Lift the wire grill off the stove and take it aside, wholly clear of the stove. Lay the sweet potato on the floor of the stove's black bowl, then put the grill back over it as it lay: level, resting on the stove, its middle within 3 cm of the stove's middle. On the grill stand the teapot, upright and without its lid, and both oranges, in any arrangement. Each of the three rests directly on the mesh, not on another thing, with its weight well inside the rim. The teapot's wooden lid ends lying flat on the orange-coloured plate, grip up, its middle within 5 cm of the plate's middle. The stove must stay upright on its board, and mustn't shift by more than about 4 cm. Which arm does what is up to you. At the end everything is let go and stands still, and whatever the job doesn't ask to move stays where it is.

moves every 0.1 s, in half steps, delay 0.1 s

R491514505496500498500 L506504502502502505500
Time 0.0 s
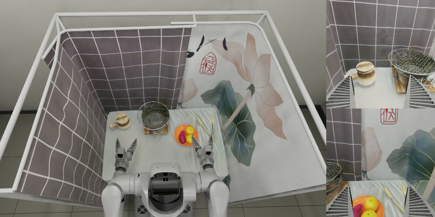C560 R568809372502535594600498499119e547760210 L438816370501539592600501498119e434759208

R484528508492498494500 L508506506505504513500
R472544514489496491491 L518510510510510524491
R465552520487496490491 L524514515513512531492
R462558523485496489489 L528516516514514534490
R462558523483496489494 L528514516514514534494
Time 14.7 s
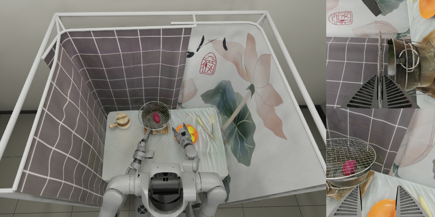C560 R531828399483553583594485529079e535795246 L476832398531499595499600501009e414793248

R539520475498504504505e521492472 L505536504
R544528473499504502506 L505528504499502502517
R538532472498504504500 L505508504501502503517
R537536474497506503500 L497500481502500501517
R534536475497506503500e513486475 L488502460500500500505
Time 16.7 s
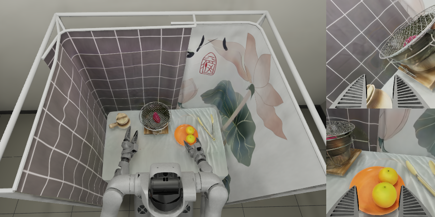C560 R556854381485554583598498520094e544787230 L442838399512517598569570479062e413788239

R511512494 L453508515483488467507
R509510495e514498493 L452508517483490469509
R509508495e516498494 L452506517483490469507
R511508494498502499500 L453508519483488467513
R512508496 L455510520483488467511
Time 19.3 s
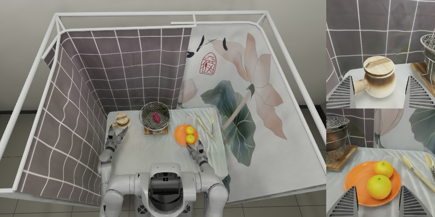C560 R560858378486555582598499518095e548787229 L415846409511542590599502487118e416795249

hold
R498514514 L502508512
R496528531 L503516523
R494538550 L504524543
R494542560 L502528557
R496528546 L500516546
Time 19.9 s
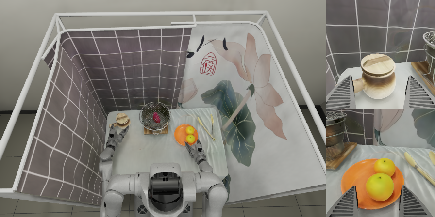C560 R559865384485555582598500518095e548791234 L416851414512543589599501487118e415797254

R497518538 L499514543
R497520533 L500520546
R498510525502500501465 L501518544
R501500513502500501465 L500512537
R501496507502500501482 L498504521502498501460
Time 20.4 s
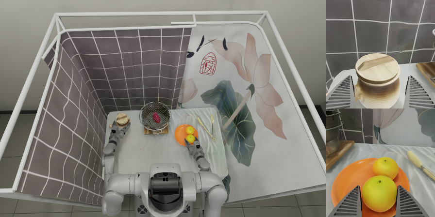C560 R558871390485555582598500518075e548796241 L417857424512543589599501487118e415800264

R502496505502500501490 L498498510502498501460
R502478505501500498490 L498496504502500501469
R505460504501498498490 L501498503501500503481
R499444502 L501484503501498503481
R499438497500496500490 L499472502501494503481
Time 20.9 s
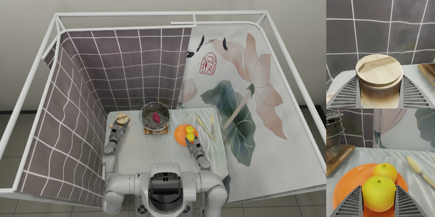C560 R557865392485554583598500518071e548796241 L417857426511543590599501488090e416801265

R497440497 L499468502
R486432503500496500490 L500442500500488500490
R473416508500494500490 L498412499500482500490
R455410520502494501490 L509384499502478501490
R448412530502494501490 L518384499502476501490
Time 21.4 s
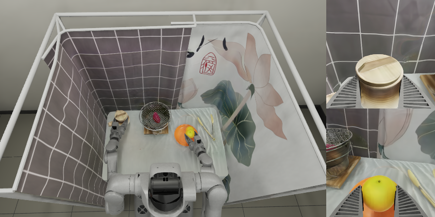C560 R553847393481553583598500522071e550796241 L417843426501543590600502498090e420803265

R441420538 L532380501503474499490
R439422542503496499490 L538380503503474499490
R438424544504496500490 L546388504504476500490
R443426543504496500490 L548394505504476500490
R457442534 L536420502503482499490
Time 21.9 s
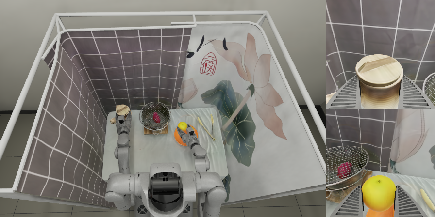C560 R537829402477552582596501527071e550801251 L427819425481544588598502520090e435808274

R471456527503498499490 L524440504503488499490
R488478514 L506468502502492501490
R499490508 L501482503
R504498502 L494490500
L496492500
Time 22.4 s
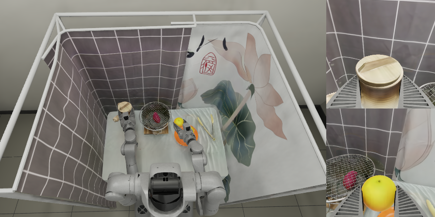C560 R531822406476551582596500528071e549805260 L431810426475544587596502526090e444809282

L496492500
L496494500
L497494501
L499496502
hold
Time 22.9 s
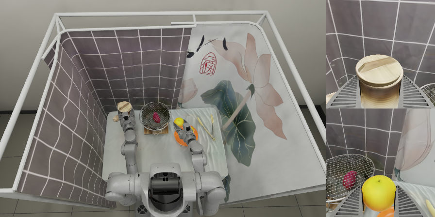C560 R531822406476551582596500528071e549805261 L431809426475543587596502527090e444809282

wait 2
R484500517
R468500534498498499490
R456500549498496499490
R453496556500496500490
R449496559500496500490
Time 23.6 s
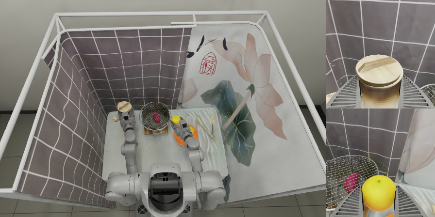C560 R524822412475553581595500530071e547807269 L431809426475543587596502527090e444809282

R468496541
R468494541500496500490 Le486500496
R456498549 Le484500496
R446496557500496500490e464492561
R463496541
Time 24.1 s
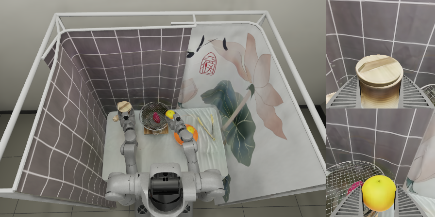C560 R514822423473553580595499533071e543807283 L431809426475543587596502527090e443809282

R457494541499496502490
R449496550499494502490
R444494557499494502490
R459492541
R459502541
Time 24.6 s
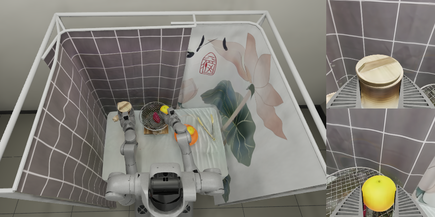C560 R504823434471555578593499536071e537805294 L431809426475543587596502527090e442809282

R454518548500496500490
R458516539 Le486500496
R475518529 Le484500496
R483528521
R490520513501498503516
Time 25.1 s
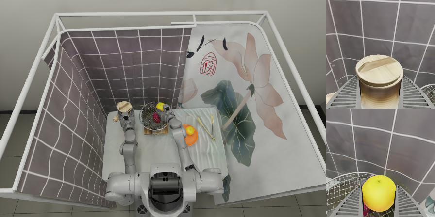C560 R496829443469555578593499538071e534803300 L431809426475543587596502527090e441809282

R496506505501500503516
R503486488499500502513 L517500496
R509476473 L535500495
R518470458 L560502492501498498490
R528472449 L564504488500494500490
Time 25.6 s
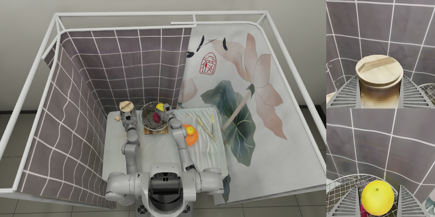C560 R498824441469554578593499537085e534803298 L437808426474542587596502528090e444809283

R531476448499502502500 L567506489
R535490452e511510463 L566508488498494499490
R540504452497504501500 L567508489498494499490
R545512454 L572508489498496499490e531496504
R533512468 L545506491e514498504
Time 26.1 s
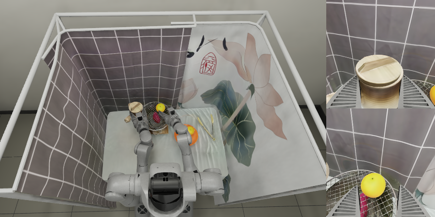C560 R507819430470553579594500535085e538806291 L455808423470542586595502532089e454808283

R537514470498504499505 L551506493498498499490
R543514464498506499505 L562502491501494498490
R552516459498506499500 L576502490
R537516470 L547506491
R538518466497504501500 L538520492497496501490
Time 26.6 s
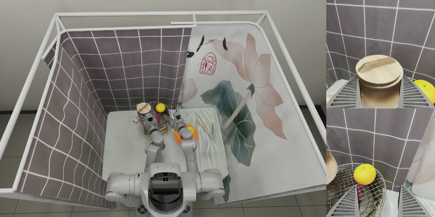C560 R516820423474554580595499532089e541807284 L469808422469542585594501534089e461807283

R549516460e502498444 L543530490e531490487
R545516460499504502500e498496447 L547532491e530490485
R543520459499504502500 L525534493
R552524459499506502500 L509536495
R541522465 L502530494
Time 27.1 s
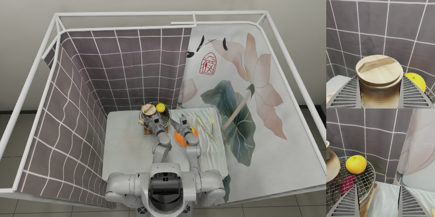C560 R529823415477554581596499528090e543806273 L477813421467542585594502535089e466805281

R534528465497504501500 L500520494498498499527
R546532463497506501500e484482441 L500510496498498499527
R535528469e481482453 L500508496498500499522
R531536472499504502505 L507502479
R542546472500506500505 L514494462
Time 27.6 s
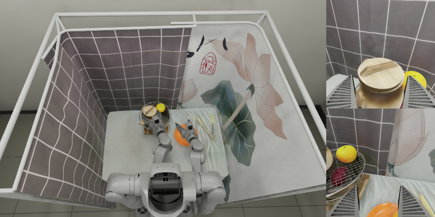C560 R540829408481554582597499523091e541803261 L477814421467541585593501536115e465806280

R528542475 L509498467
R527544477497504501500 L504490476497516501495
R538550477499504502500 L507476479499530502495
R542562472499506502500 L506472481501538503491
R537564474497506501500 L502474486501540503494
